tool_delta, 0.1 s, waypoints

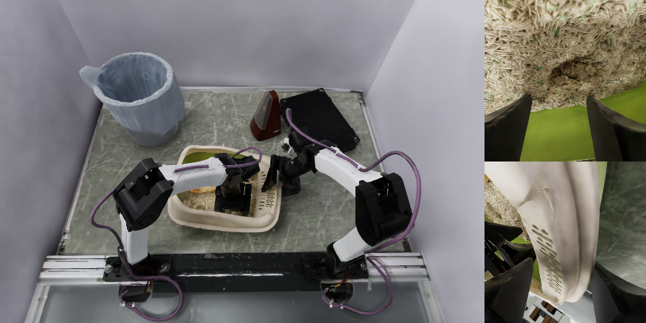R 119 860 408, -53 85 3, 85 53 -8, 60. L -9 911 341, 10 99 -3, 99 -10 -9, 64. Camera 946, 2 86 52, 100 -2 0

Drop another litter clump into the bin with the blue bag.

R500500500500500501460 L502502507498501501501
